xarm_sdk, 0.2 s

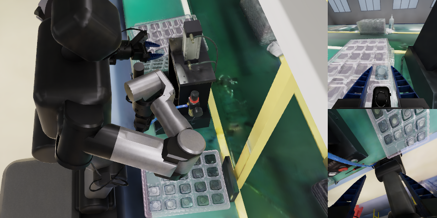R 169 -23 183, -5 2 -100, -42 -91 0, 101. L 295 431 100, 93 13 -34, 14 -99 0, 54. Camera 141 -665 1313, 9 53 -84, 99 -16 0
right.set_servo_cartesian([169.2, -22.8, 183.4, 179.9, 3.0, -25.0])
right.set_gripper_position(840)
left.set_servo_cartesian([295.4, 430.9, 99.8, -179.7, -70.1, 7.5])
left.set_gripper_position(445)

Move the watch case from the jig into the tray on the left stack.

right.set_servo_cartesian([169.3, -22.9, 183.4, 179.9, 3.0, -25.0])
right.set_gripper_position(848)
left.set_servo_cartesian([295.3, 431.6, 100.2, -179.3, -70.1, 7.1])
left.set_gripper_position(463)
